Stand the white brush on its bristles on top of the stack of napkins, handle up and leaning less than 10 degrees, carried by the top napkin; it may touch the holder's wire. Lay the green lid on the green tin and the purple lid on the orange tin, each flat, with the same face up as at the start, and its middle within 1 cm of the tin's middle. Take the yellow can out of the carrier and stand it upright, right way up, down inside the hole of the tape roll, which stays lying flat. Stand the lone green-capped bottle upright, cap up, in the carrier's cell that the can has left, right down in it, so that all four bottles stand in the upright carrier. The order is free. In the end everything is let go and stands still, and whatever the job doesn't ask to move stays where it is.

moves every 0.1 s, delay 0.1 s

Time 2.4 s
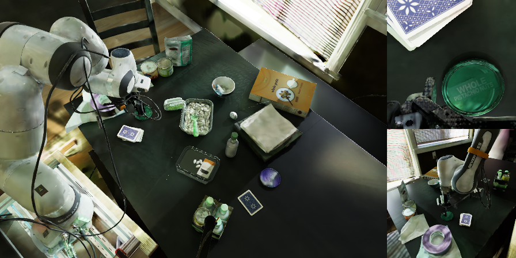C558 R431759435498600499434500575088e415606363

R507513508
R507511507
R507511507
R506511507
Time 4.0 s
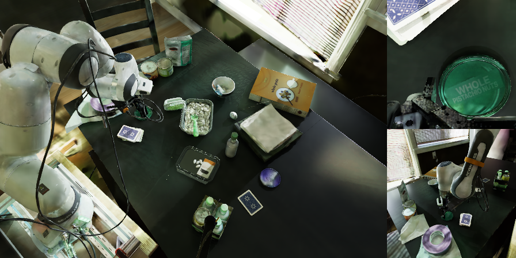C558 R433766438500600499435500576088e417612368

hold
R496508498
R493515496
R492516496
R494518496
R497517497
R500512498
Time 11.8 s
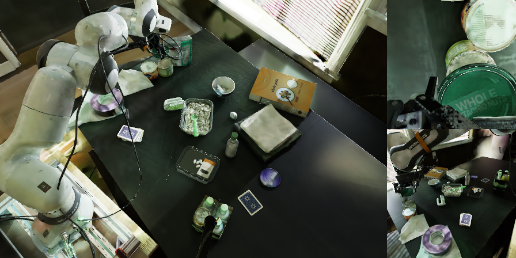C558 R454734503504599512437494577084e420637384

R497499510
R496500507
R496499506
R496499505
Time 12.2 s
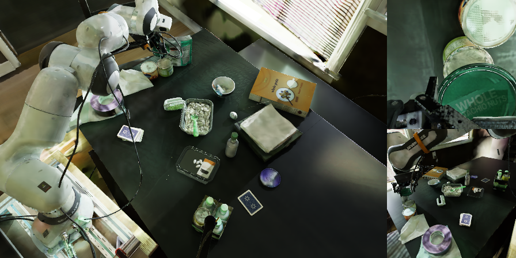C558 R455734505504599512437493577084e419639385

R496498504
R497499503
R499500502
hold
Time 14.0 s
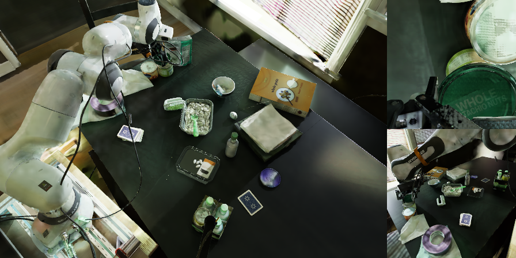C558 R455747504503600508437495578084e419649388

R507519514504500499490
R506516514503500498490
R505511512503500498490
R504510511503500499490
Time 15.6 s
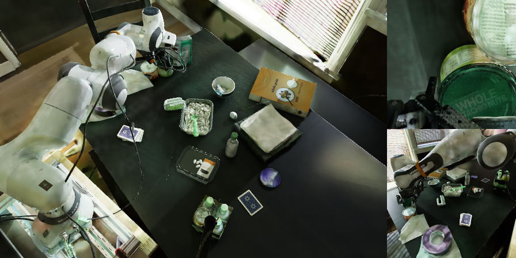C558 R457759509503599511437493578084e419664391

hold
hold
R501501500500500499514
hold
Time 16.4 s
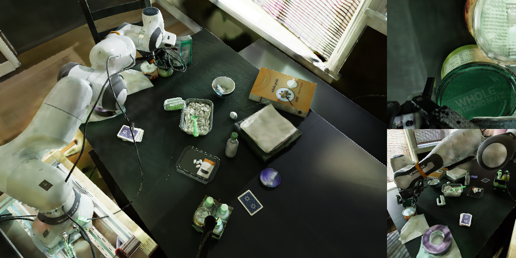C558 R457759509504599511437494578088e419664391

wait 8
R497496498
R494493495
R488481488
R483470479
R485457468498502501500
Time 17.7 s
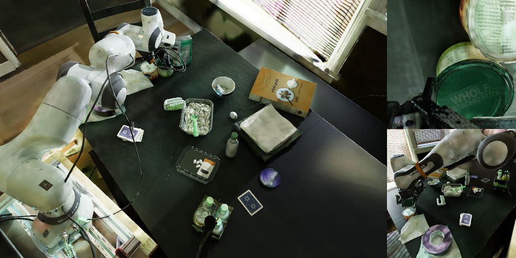C558 R456757510504599514437492577088e419661390

R489448458497502501500
R496453446496504501478
R501462437496505502478
R503472432496506502480
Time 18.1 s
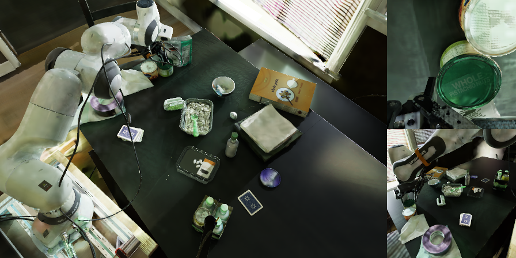C558 R456745505505599514438492578081e419644387

R500482442497505502490
R498487442497505503500
R497488442498506503500
R498488439498506503500
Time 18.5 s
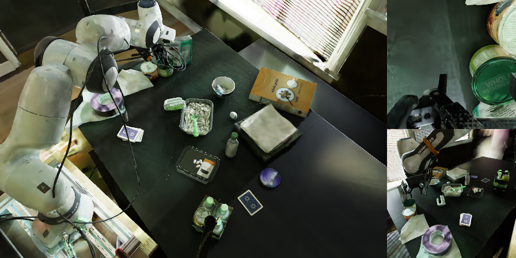C558 R460740492505599511441494580066e421630380

R497488449499505502500
R498488447499505502500
R498488445499506502500
R499488441499506502500
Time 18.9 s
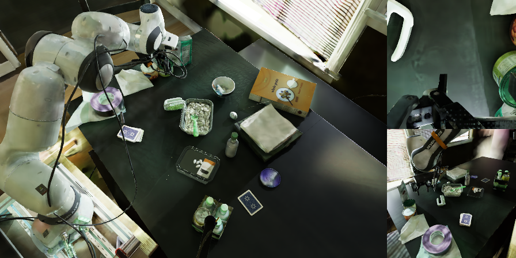C558 R463738481505599510445494583066e422621374

R497489450499505502500
R497489449499505502500
R497489448499505502500
R499490443499506502500
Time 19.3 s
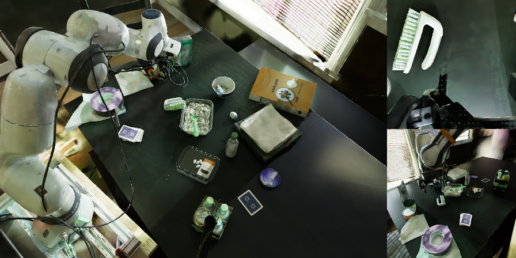C558 R466736470505599509448495585066e422615368

R497491452500504502500
R498490451500504502500
R497490449500504502500
R499490445500504502500
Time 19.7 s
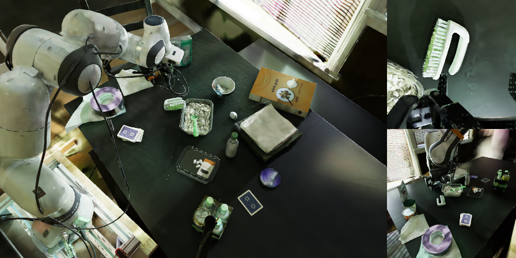C558 R469735457505600508454495589066e421608362

R497491453
R498490452500502501500
R498490450500502501500
R499490446500503502500
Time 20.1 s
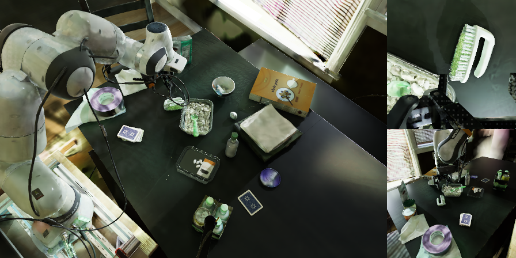C558 R472734445505600507459496591066e420604356

R497491455
R498491453500502501500
R498491452500502501500
R499491448500502501500
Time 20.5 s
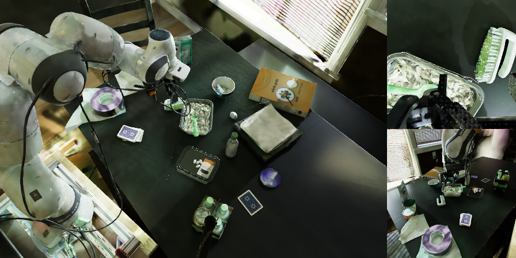C558 R475732433504600506463496593066e419600350

R497491456
R498491455500502501500
R498491453500502501500
R499491449501503502500
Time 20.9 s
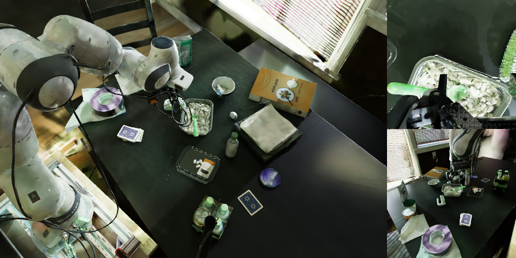C558 R479731422504600505467497594066e417596345

R497492457
R498492456501502501500
R498492454500502501500
R499492450500503501500
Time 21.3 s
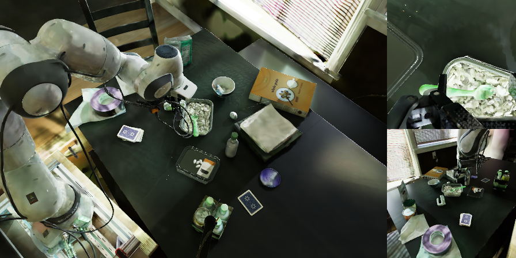C558 R482730410503600505471497596066e415594339

R497492458
R498492457501502501500
R498492456501502501500
R499492451500502501500
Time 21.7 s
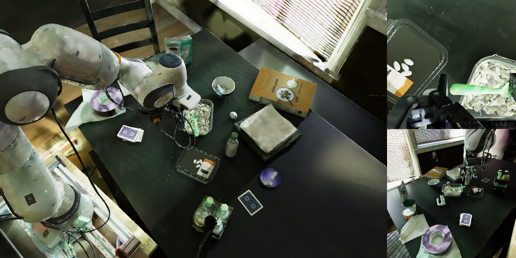C558 R485729398503600504476497597066e413592335

R497493459
R497492458500502501500
R497492457500502501500
R498492452500503501500
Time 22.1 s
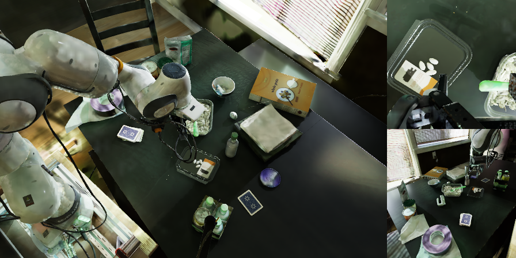C558 R488728387503600503480498598066e411590331

R496493460
R496493458500502501500
R496492457500502502500
R498492452500502502500
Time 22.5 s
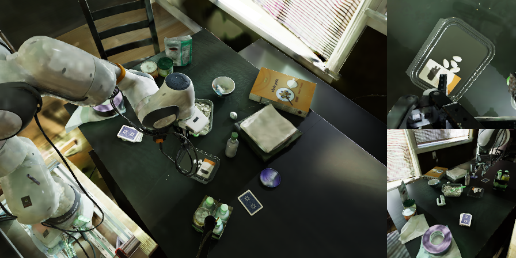C558 R491727376503600503484498599066e410589327

R496493460
R495493459500501502500
R495493458499502502500
R496492453499502503500
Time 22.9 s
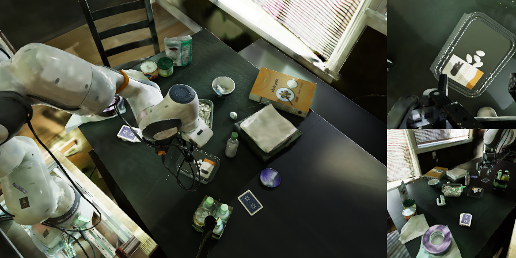C558 R495725363504600503489498599066e408588323

R494493461499501503500
R495493459499501503500
R495493458499501503500
R496493453499502503500
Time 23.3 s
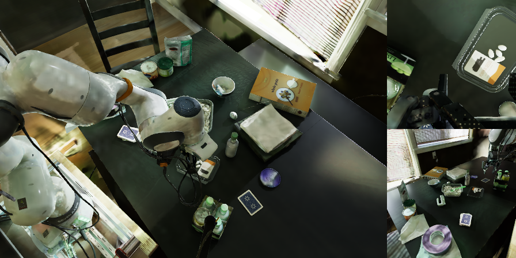C558 R498724352503600503494498600066e408588320

R494494461
R495494460498501502500
R496494459498501502500
R497494454498501503500
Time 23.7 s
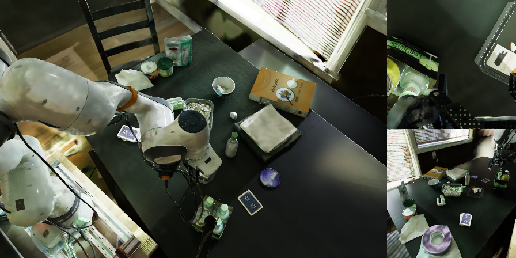C558 R501723340503600502499498600066e407588318

R496494461498500503500
R497495460498500503500
R499496461498500503500
R500496462498500503500
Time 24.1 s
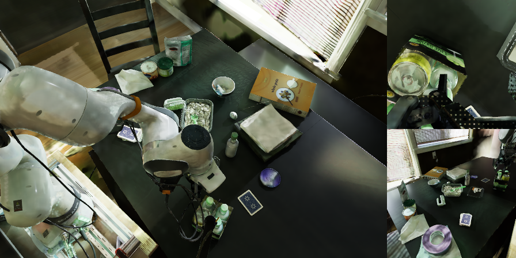C558 R503723329503600502503498600066e408588316

R500497464498500503500
R498498475498499503500
R498501479498498503500
R498504482498497503500
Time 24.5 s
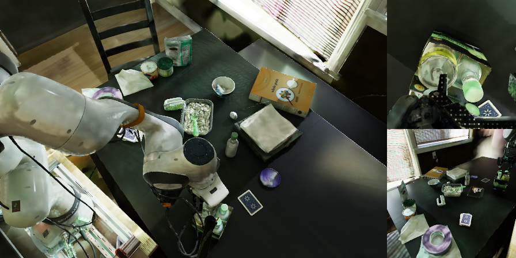C558 R505722319503600502506498600066e408588314

R498505483498497503500
R498505483498498503500
R498505485498498503500
R499504486499498503500
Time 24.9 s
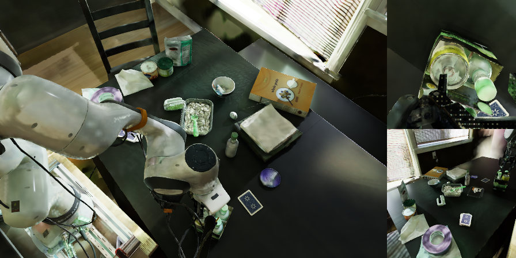C558 R506723315503600501507499600066e409588314

R499504487499497503500
R499504487499497503500
R498503490499497503500
R497502493499498502500
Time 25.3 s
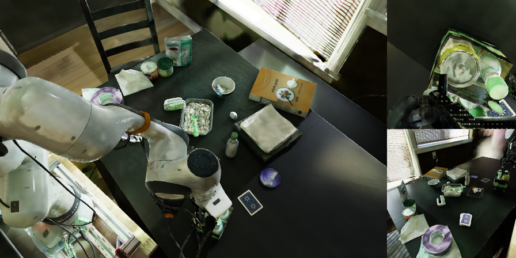C558 R506724312502600500507499600066e410588314

R496502496499498502500
R496501497500498502500
R496501498500497502500
R496501498500497502500
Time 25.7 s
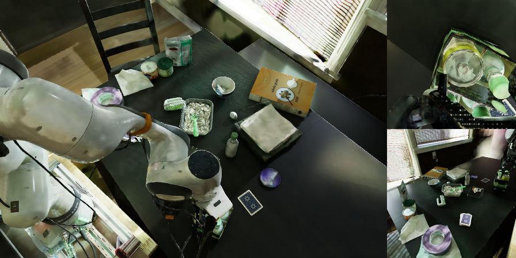C558 R507724311502600500507500600066e411588314

R496501498500498502500
R496501499
R497500501
R499500502
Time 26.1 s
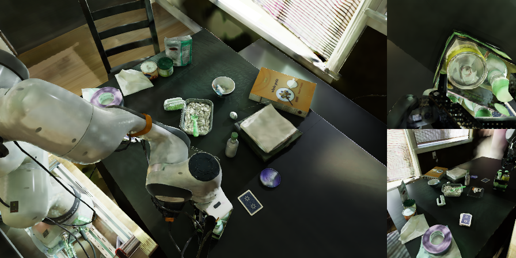C558 R506724310501600500506500600066e411588314

R500500502
hold
hold
hold
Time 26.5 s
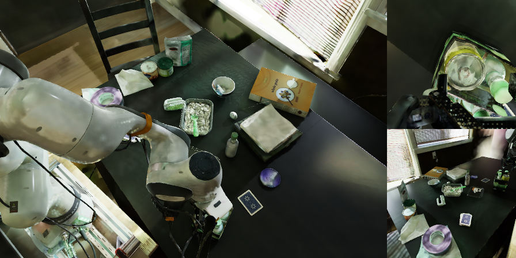C558 R506724311500600500505500600066e411589314

hold
R502506498
R503513496
R505519495
R508523494
R509525496
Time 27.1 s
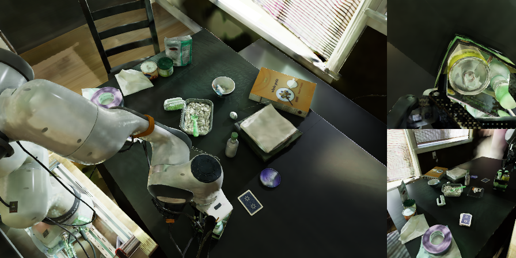C558 R505727309498600500504500600066e413589315

R508524498
R507522500
R507515501
R507512501
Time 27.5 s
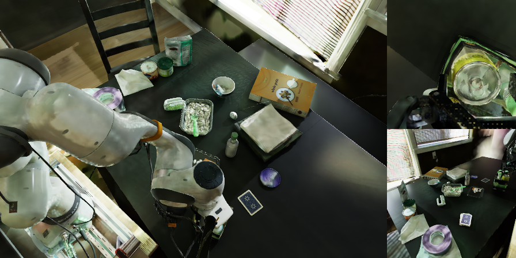C558 R506734308497600499504501600066e419591316

R507510501501501497500
R506510501501501497500
R506511501500501497500
R506511501500501497500
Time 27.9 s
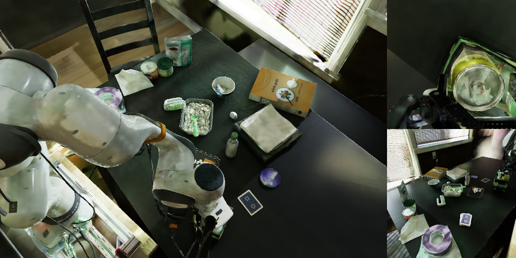C558 R506737308497600499504501600066e422592317

R506511501501501497500
R506508501501501497500
R506505500501501496500
R506502500500501496500
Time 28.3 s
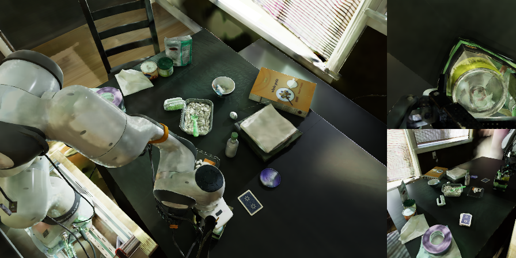C558 R506739309497600499504501600066e424593318

R505501501501501496500
R504500501501501497500
R504500501501501497500
R503501500
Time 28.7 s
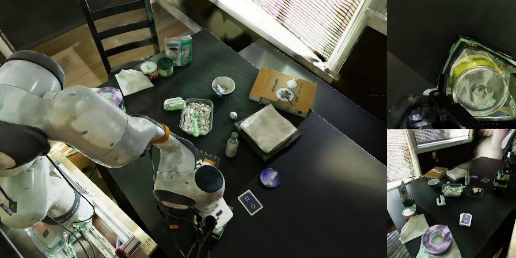C558 R507739309498600500505500600066e424593318

hold
hold
R498501501
R497500501
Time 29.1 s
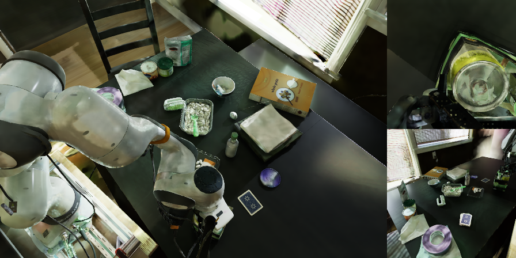C558 R508740309500600500505500600066e425594318

R498499501
R498499501
hold
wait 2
R500498500500500500469
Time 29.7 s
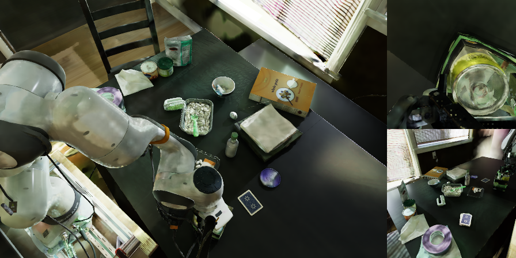C558 R507740309500600500505500600066e425594318

R500498500500500500469
R500498500500500500471
R500498500500500500479
R500498500500500500479
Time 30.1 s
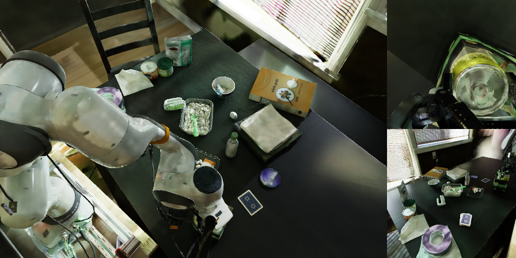C558 R507740309500600500505500600057e424593318

R500498500500500500479
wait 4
R500492500
R500485500
R499469501499500499490
R498455500499500498490
R497444500
R496438499498501498490
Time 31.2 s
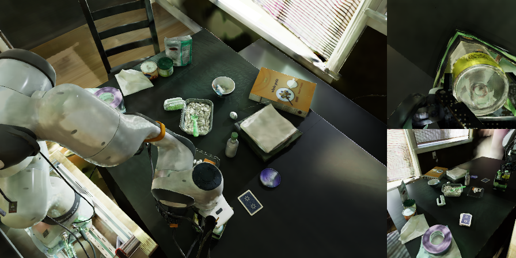C558 R508734309501600500504500600057e419591317

R496436499
R495438499498502499490
R496443499498502499490
R497448498497502499490
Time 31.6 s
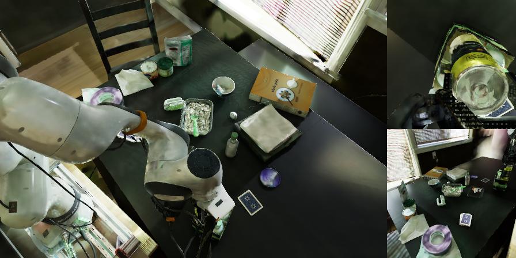C558 R508716310504600500503499600057e405587312

R493457500496502499490
R488464503495502498490
R482473516496502499490
R475479527497502499490
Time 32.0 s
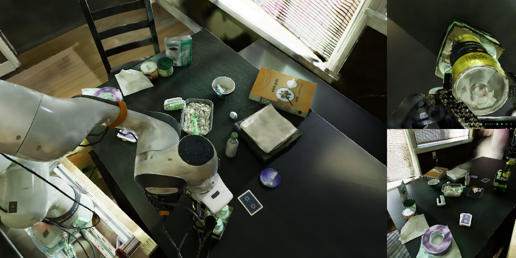C558 R506704310507600499503501600057e394586309

R477486526497502500490
R478490531497502501490
R479494533497502501490
R480496538497502501490
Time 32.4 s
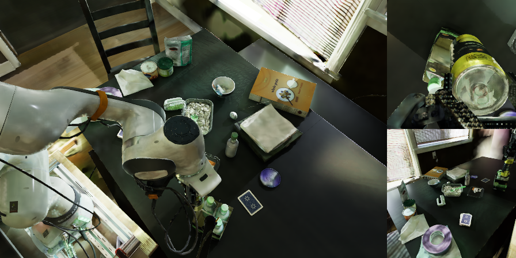C558 R499700319507600499503501600057e386586308

R485497529497502501490
R483497529497502501490
R481497530498502501490
R477498535498502501490
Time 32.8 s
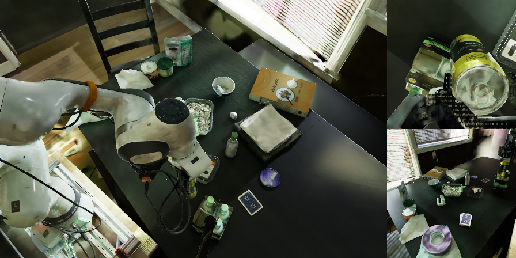C558 R494700330507600498503501600057e382586308

R481497529
R479497530
R477497532499503501490
R473498537500503501490
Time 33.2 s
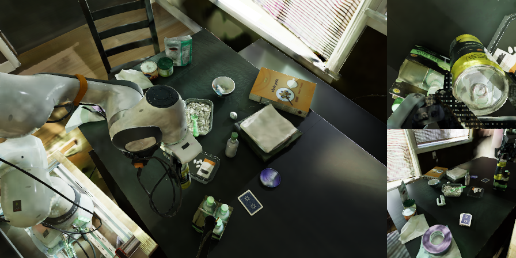C558 R488700338507600497502502600057e379587308

R478497531500503501490
R476497532500503501490
R475497533501503501490
R471498538501503501490
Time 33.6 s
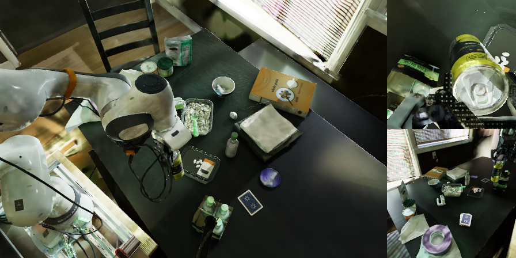C558 R481701348507600497502503600057e376587307

R477498531501503501490
R475498532500503501490
R474497533500503502490
R470498538500503502490
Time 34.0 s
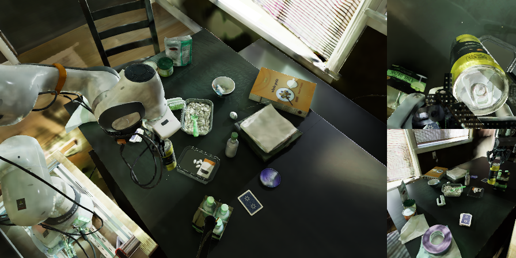C558 R474702357507600497503502600057e373588306

R476497531500503502490
R475497532500503501490
R474497533501503502490
R470498538501503502490
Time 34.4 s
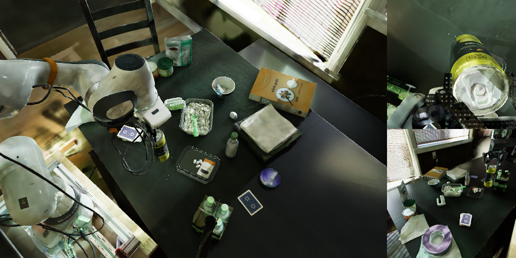C558 R467702366507600497503502600057e372588306

R475498531500503502490
R474498532500503501490
R472498534500503502490
R469498539500503502490
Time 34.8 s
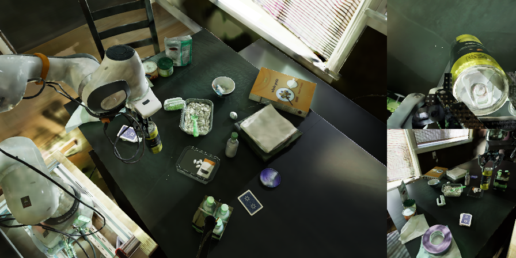C558 R459703374507600498503502600057e371588306

R475498532500503502490
R474498533500503502490
R474498536500503502490
R471499542500502502490
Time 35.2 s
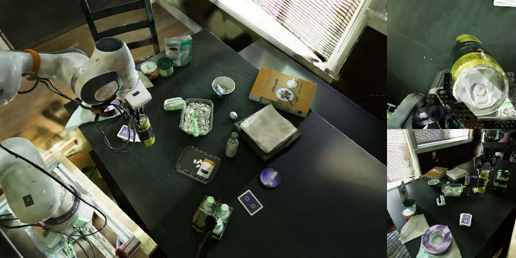C558 R451703382507600498503502600057e371588306

R477498537500502502490
R476498540500502503490
R475499542501503503490
R472500547501503503490
